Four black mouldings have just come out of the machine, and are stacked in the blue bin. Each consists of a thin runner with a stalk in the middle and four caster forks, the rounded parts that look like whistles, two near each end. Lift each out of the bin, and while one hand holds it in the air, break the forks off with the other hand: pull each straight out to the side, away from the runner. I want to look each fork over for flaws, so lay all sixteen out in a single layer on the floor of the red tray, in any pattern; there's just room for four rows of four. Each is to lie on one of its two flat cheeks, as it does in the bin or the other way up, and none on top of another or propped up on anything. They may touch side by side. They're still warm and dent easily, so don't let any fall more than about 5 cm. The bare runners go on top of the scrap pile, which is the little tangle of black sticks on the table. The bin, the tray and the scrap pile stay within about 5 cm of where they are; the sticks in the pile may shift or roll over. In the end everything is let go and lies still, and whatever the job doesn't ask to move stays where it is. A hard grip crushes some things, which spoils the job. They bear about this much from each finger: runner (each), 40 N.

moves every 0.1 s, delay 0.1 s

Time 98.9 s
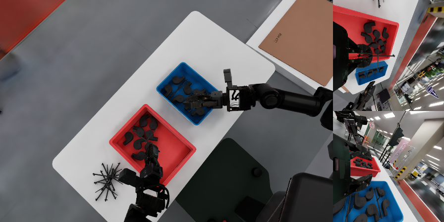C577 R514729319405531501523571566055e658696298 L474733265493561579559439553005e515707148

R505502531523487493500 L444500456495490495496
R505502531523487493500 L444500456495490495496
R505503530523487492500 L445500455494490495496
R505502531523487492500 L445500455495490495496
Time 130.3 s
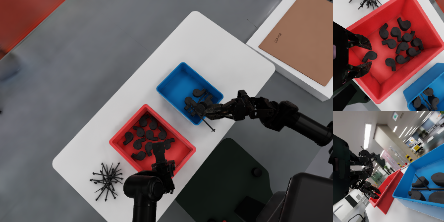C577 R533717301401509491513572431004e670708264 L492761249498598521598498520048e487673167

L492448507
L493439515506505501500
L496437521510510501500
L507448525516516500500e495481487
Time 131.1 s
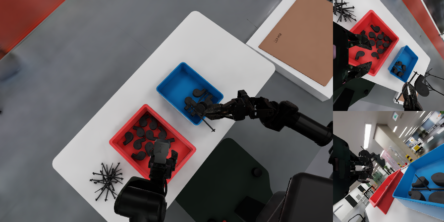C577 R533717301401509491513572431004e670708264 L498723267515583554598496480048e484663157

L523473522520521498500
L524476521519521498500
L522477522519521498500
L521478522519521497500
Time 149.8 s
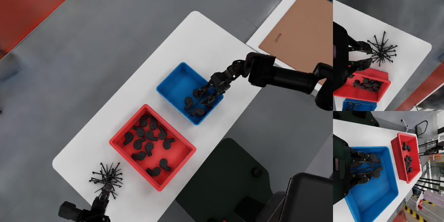C577 R535761325440571463449501586025e646685311 L432746223501589546530456584019e488674154

R497502499 L502459495
L502467498
L501475499
L501488499
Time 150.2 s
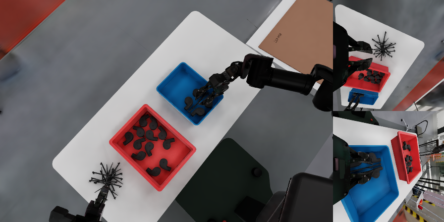C577 R534761325440571463449502586025e645686311 L433732221501589545530457585019e487670150

L500497500
hold
hold
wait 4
R501500500499500500476 L500500499500500500535
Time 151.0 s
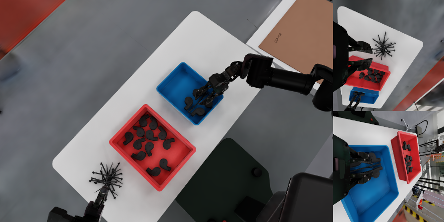C577 R534761325440571463449501586025e645686311 L433731222501589545531457585019e487670150

R501500500499500500476 L500500499500500500535
R500499500500500500484 L500500500500500500526
L500500501500500500510
hold
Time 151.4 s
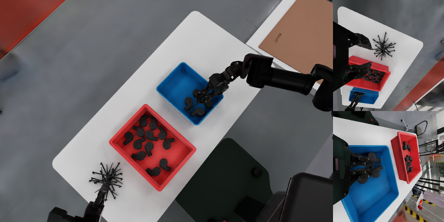C577 R534761325440571463448502586004e645686311 L433731221501589545531457585053e487669149

hold
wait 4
R500490500
R500481500
R499466501
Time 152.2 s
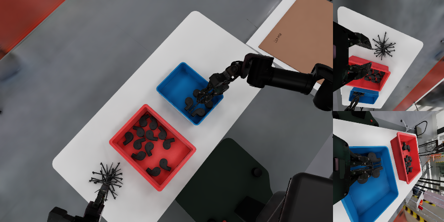C577 R535758325440571463449502586004e646684312 L433731221501589545531457585054e487669149

R499459501
R498448501 Le499494494
R499442501 Le499493494
R498444498493503499497 L499500497
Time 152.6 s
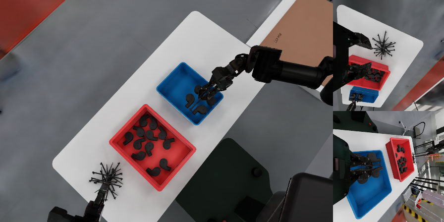C577 R535739325441571462449503586004e649678315 L433732221500590545531457585054e487669149

R498449495486508498497
R498469492479512496497 L510498507504502499500
R498485491473515495497e491512497 L520496513507504499500
R498495489470517494497e490518494 L533495519509507499500
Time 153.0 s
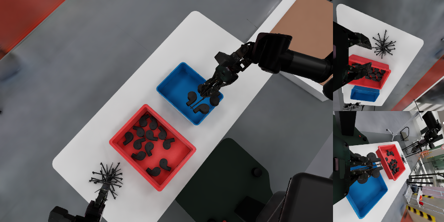C577 R535725321438562452465533588004e648675316 L436730224502587549533453582054e488669146

R497496487470517494498 L542494524511509499500e509504474
R498496488470517494498 L550494528513510498500e510504475
R498496488470517495498 L554495528513511498500
R499497489470517494498 L556495529514512498500
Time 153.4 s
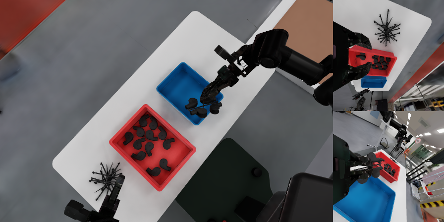C577 R534723315430545445490570570004e645683313 L455726237511576564542438566054e492672138

R500497488469517494498 L554493530514512498500
R499496488469517495498 L554493530514511498500
R500497489469517495498e511520482 L556491532515511497500
R500498489468517494497e522514483 L557492531515512497500
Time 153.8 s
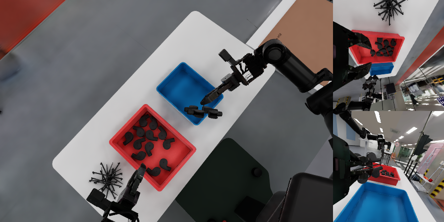C577 R533719310419526447509594533004e646692306 L475722250524560576550425544054e496678135

R503504489468518492497 L556492531515512497500
R504506486467518491498 L556490531515512497500
R505508483468516491498 L557490531515512497500
R505507482470515492498 L556492533514511498500
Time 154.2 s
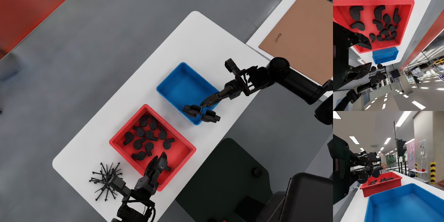C577 R532717307409513461521596484004e657696297 L497718263538542582553417518054e500688139

R504505482471514493497 L555494535513510498500
R504503484476512495498 L547500535508508497500e512526528
R503502485480511496498 L538506533504505498500e511523530
R502500489485508497498 L525506527502503499500
